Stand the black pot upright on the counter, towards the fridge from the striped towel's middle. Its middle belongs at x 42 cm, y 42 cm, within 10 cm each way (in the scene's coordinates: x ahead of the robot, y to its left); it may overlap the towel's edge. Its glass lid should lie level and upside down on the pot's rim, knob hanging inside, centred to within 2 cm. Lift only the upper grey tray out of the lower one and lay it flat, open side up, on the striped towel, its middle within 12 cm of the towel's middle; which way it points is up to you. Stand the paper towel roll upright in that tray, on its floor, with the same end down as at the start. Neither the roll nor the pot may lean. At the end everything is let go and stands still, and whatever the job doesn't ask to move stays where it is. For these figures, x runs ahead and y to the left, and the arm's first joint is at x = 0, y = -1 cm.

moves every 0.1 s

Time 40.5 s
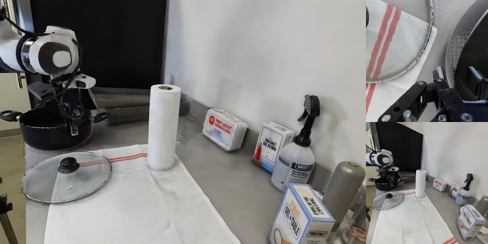C523 R408596429500600500426500567036e389446352

R500500498
R499500498
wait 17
R500486500
R500473500
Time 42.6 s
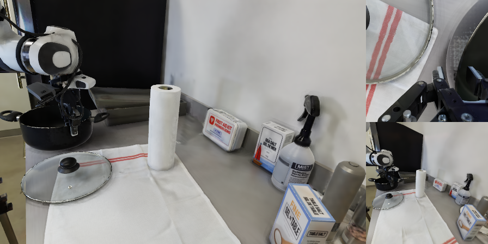C523 R408595429500600500426500567036e389445352

R500455499
R500441495500501501500
R504444484499508501506
R507453474499514501506
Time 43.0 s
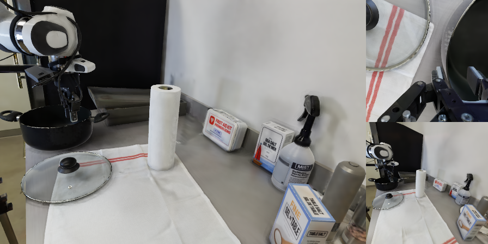C523 R409581430501600501429500570040e382439345

R509475464499520501511
R510494460499523501507
R510507459499526501511
R511513461500528501506
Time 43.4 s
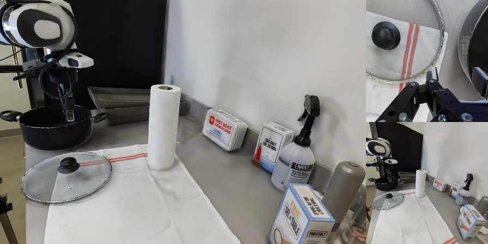C523 R412578418501600498444502583053e377435338

R512514465502530501511
R513513467502530501507
R513512467502530500512
R513512468502530500507
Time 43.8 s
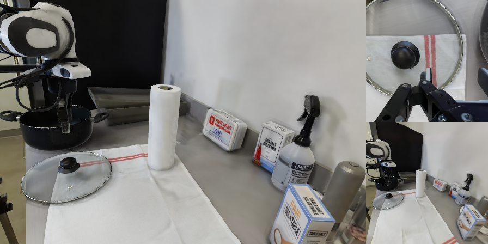C523 R416582408500600498469502595066e377435336

R513512468503530500512
R513511469503529499507
R510507477502522499505
R509506480502520499506
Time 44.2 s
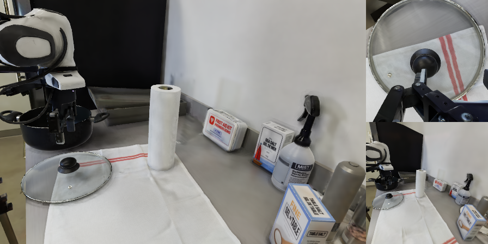C523 R419586399499600498493501600077e377434335

R508505484502518499506
R509505485502517499505
R509504486501515500500
R507503490501511500500
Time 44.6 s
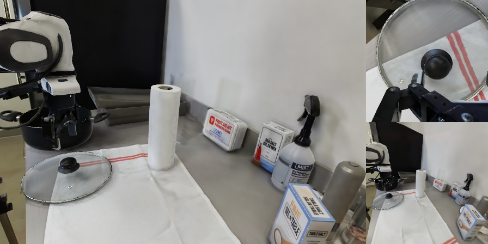C523 R420588394499600499507501600082e378434334

R507502493501509499505
R506502494502509499505
R506502493502509499500
R507503492501509499500
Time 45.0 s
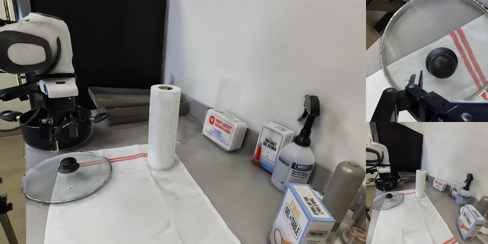C523 R421589392499600499513501599087e378434334

R507503491501510499500
R507502494501508499500
R506501496501506499500
R505501498501504499500
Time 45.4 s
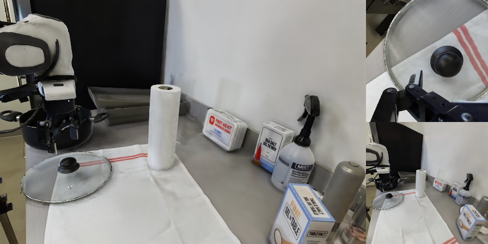C523 R422589390499600499519501598087e379434333

R504500500501503499500
R504500500501502499500
R504500500
R504500500
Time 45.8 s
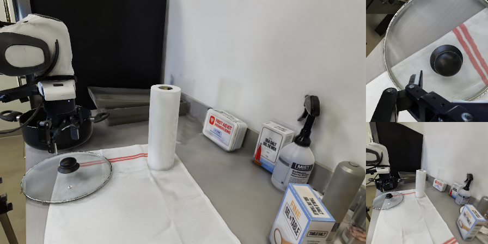C523 R422589390500600499520501598087e379434333

R503500500
hold
hold
hold
hold
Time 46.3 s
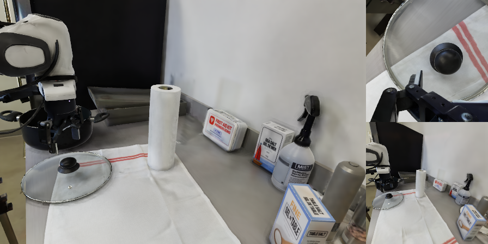C523 R423589390500600500521500598087e379435333

R500510499500500500485
R500518498500500500485
R500527498500500501486
R499532499500501501495
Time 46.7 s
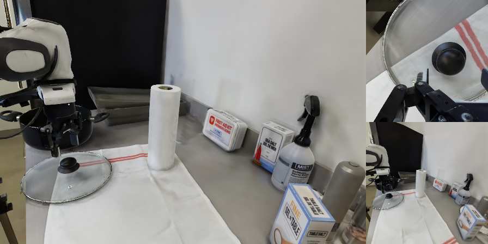C523 R423592388501600500521500598070e382436335

R499533502
R499532504
R499524506
R500516507
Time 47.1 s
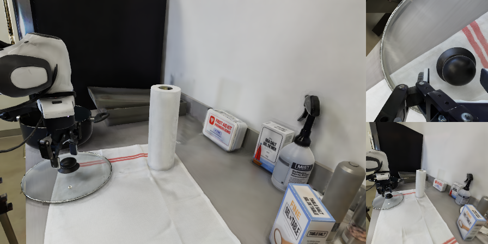C523 R422599387501600500522500598069e388439338

R501510507500499501492
R502506507500499501492
R502504506500499501495
R501504505
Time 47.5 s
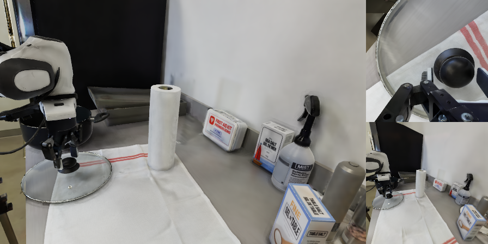C523 R423601389500600501521499598061e389440340

R500503503
R499502501
hold
hold
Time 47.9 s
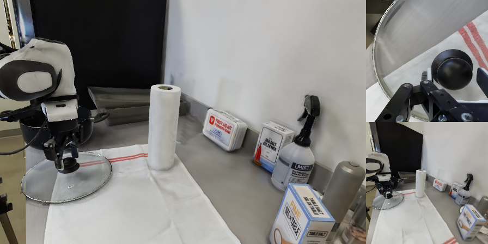C523 R423602389500600501521500598061e390441341

hold
hold
R499499499499500500460
R499499499499500500460
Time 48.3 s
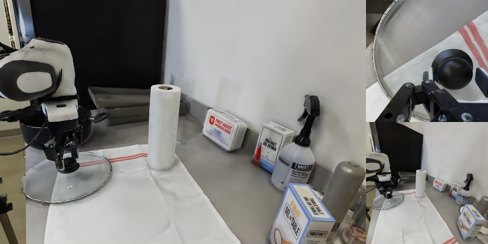C523 R423602389500600501521499598054e390441341

R499499499499500500460
R500499499499500500460
R500499499499500500460
R500499499499500500460
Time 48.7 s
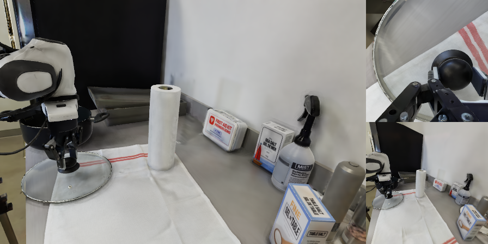C523 R423602389500600500521500598047e390441341

R500499499499500500460
hold
hold
hold
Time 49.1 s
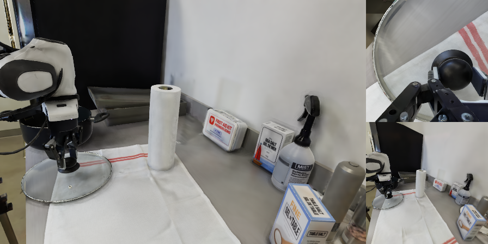C523 R423602389499600500520500598047e390441341

hold
R500495498
R500490498
R500483498
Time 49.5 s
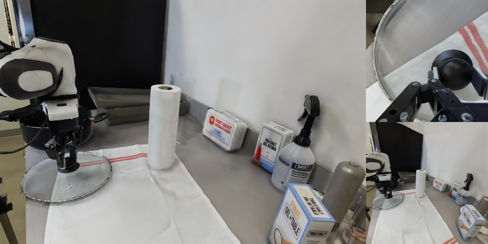C523 R423601389499600499521501598047e389440340

R500475499
R501454501
R503436501503500498490
R505419500503500497490
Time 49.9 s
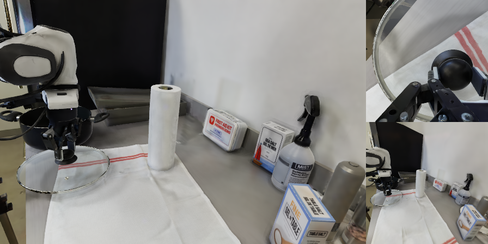C523 R421592391496600498522503597047e382436336

R504409498503500496490
R504429495502499495490
R494441509502506495490
R485452523502513496490
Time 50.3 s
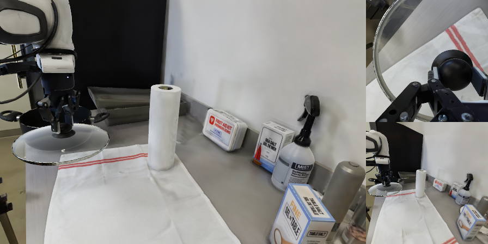C523 R420573392497600498524502597047e365431326

R478468535502518497490
R477478543502520497490
R480486545502520497490
R482491546502521498490
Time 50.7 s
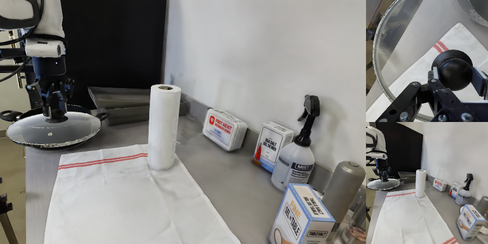C523 R411567402499600498540502591047e359430325

R483494548502521498490
R484496549502521499490
R484498551502521499490
R485498552501521499490
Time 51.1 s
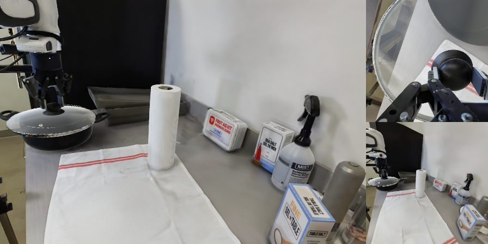C523 R403566413499600499558502582047e361431329

R485498552501520499490
R485498552502520499490
R487498550502519499490
R489498546502517499490
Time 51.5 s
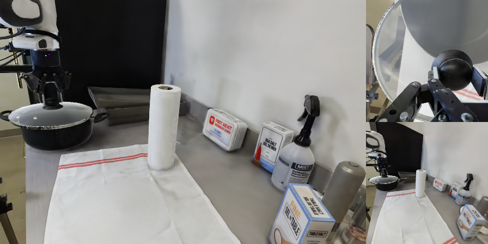C523 R396567424499600498571502570047e366432334

R492497541502515499490
R497497533502511499490
R499497529503509499490
R500497526503508499490
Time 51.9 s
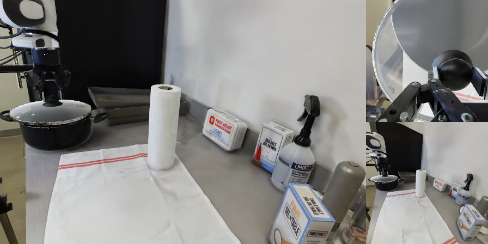C523 R393567431499600498578502562047e369433338

R500496524503507499490
R500496523502507499490
R501496523502506499490
R501496523503506499490
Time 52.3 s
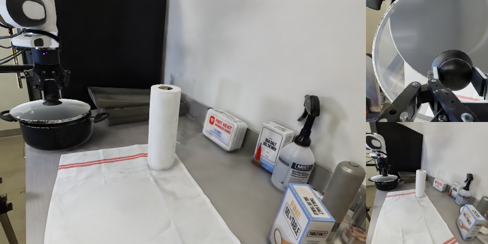C523 R391567434499600497581502558047e370434340

R501496523503506499490
R502496520503505499490
R504496517503504499490
R505496515503502499490
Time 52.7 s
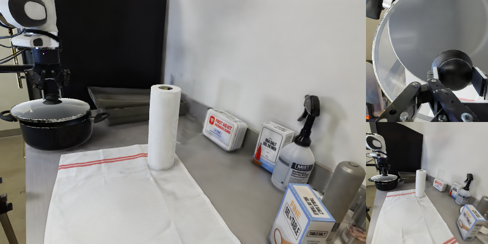C523 R390567436499600498583502556047e371435341

R507496513503502498490
R507495513503502498490
R507495513503502498490
R505496512503501499490
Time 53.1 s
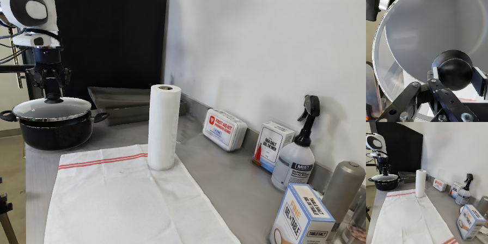C523 R391566437500600498584501555047e372435341

R503498509
R502500505
R502501502
R502501501
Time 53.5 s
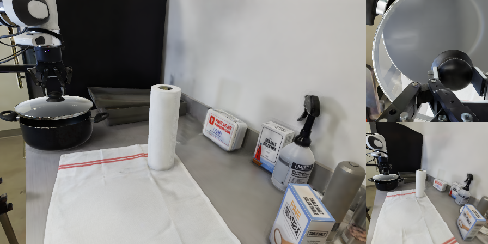C523 R391566439500600499584500554047e372435342

hold
hold
hold
hold
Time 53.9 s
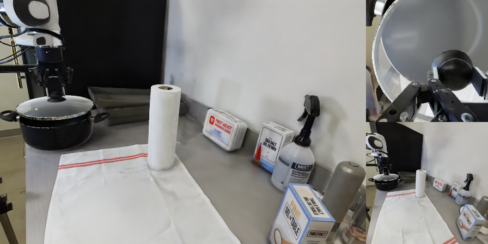C523 R391566440500600500584500554047e373435342

hold
R499500498
R500500498
R500501498
R499508498
R499514498
R498517498
R499518499
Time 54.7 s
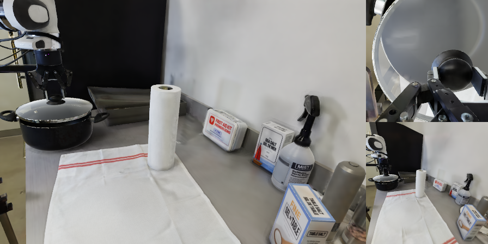C523 R391569439500600500583499555047e374436343

R500517500
R501514501
R502510501
R502509501
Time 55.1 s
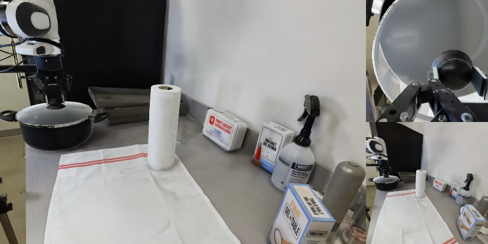C523 R390573439500600500583500555047e376437345

R501509501
R501510501
R501510500
R500508500
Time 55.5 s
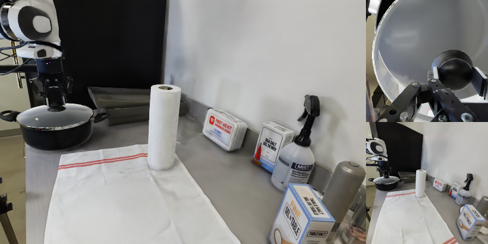C523 R391575439500600501583500555047e377438346

R500505500
R500503501
hold
R500501501499501499523
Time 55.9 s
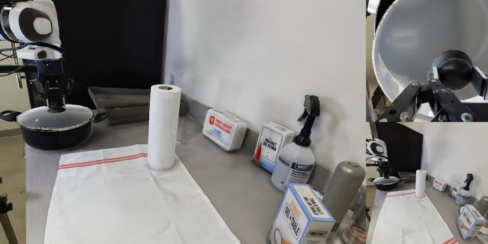C523 R391576439500600500583500555047e378438346

R500501501499501499523
R500501501499501500523
R499501499499501500516
R499503497499501500508
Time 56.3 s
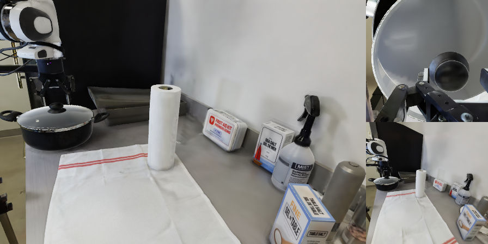C523 R391575440501600501584499554069e378438347

R499503496
R499503496
R499503496
R499503496
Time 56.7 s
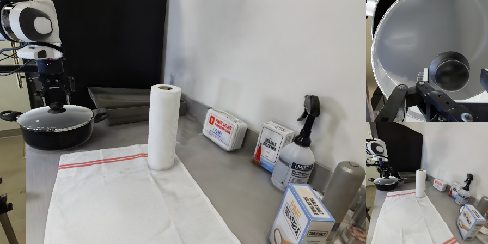C523 R391575440501600501584499554070e377438347

R499502497
R499501498
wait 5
R500486500
R500471500
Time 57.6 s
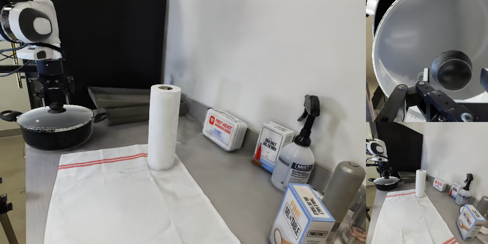C523 R391575439501600500584500554070e377438346

R503461495501503505500
R506454490502506510500
R511465482504509516500
R515479476505511519500
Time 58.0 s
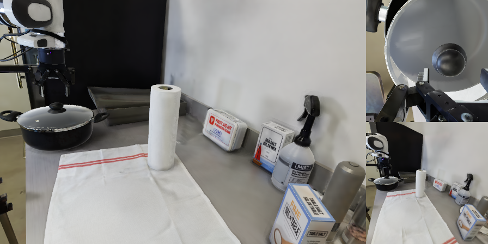C523 R392565437490599502589508545070e373435341

R516493473505512521494
R515500471506512521494
R514502472506513521493
R514501473506513521500
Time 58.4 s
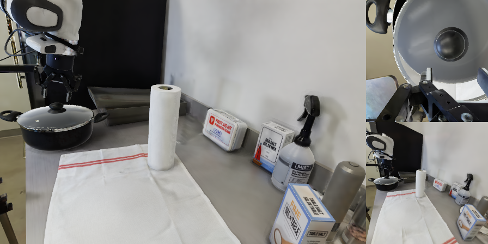C523 R396566430469595510591526532062e374434337

R514500474507513522500
R515499475507513522500
R515498476508514522495
R515499478508514522495
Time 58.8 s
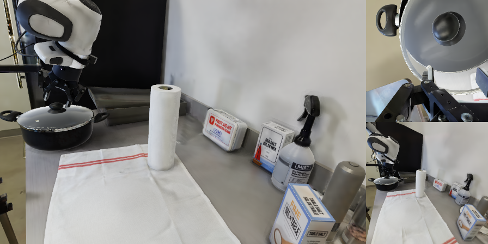C523 R400566422452585520587545518058e377434335

R514501479508515522494
R515502480508515522500
R515503481509515523500
R515503481509515523500
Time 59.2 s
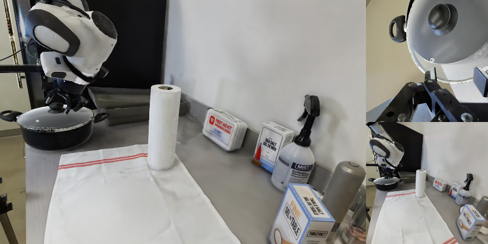C523 R404567415439572533577563507054e383436333

R515505484509515523500
R514507487509516522500
R512509493510516522500
R511511497510516522500
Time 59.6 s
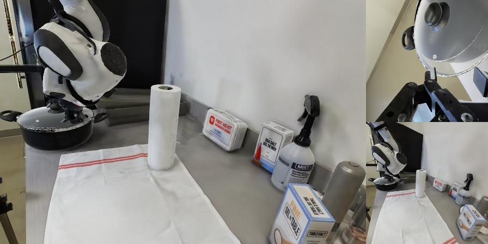C523 R406569409431555547562579498054e392439331

R510514501510516522500
R510516503510517522500
R510518505510517522500
R510518505510518522500
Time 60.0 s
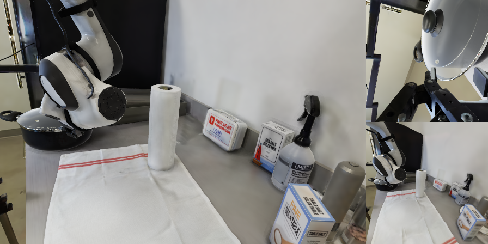C523 R407574408430537561542591494054e404446330

R510519505510518522500
R511519505510517521500
R511514505509513515500
R511512505508512513500
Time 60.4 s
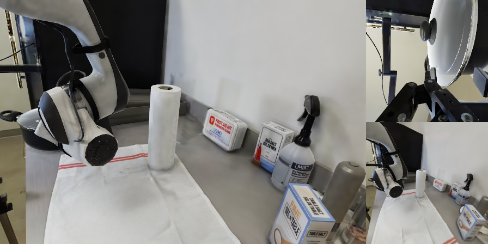C523 R407579408433519572521598493054e415455329

R511510506507511511500
R511508505507511510500
R511507504507510509500
R511508503506510509500
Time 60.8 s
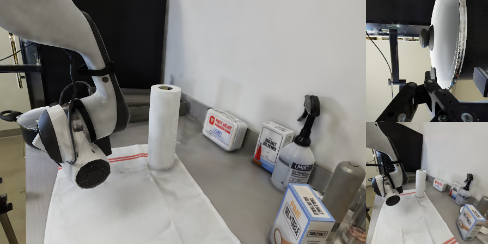C523 R407582409438510578509599495054e421461327

R511508503506511509500
R510508502506511509500
R510506502505509506500
R510504502505506503500
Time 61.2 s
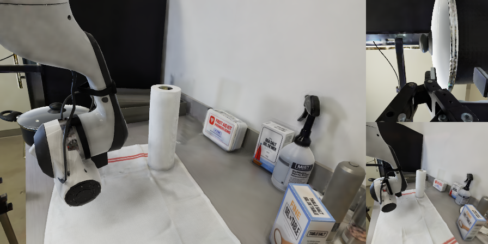C523 R408584409443503582499600496054e425466326

R510501502504504500500
R510499503504504499500
R509498502503503498500
R508499502503503498500
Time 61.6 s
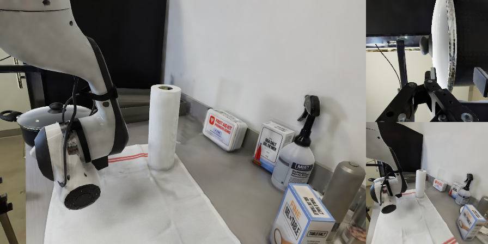C523 R409584409444501583499600497054e426468325

R506499501503503498500
R504500500502502499500
R502500500
hold
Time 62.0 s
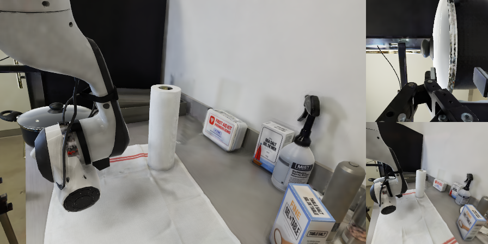C523 R410584409446500584500600499054e426468325

hold
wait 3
R494500508
R490500515
R484500523
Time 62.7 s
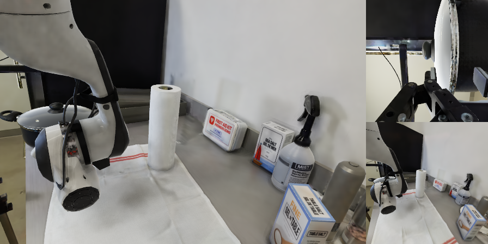C523 R410584411447499584499600501054e426469325

R479502528
R477504528
R477506526497499498500
R483507517497499498500
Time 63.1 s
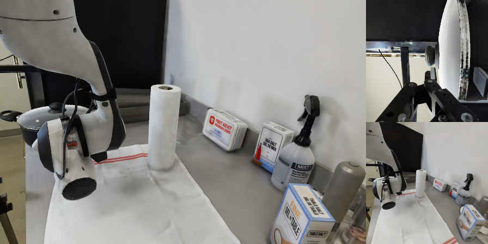C523 R405583419446497584498600502054e426470329

R488507508497499498500
R493507502497499498500
R496507500497500498500
R496507499497500498460
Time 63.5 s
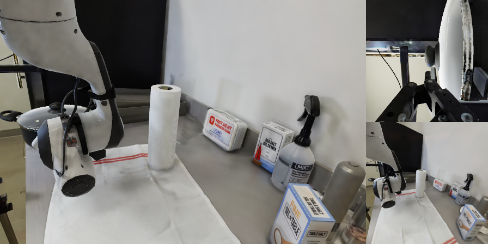C523 R404583421446497584498600502052e426470330

R496507499497500498460
R496505500497499498460
R496503500498499499460
R497500501499499499468
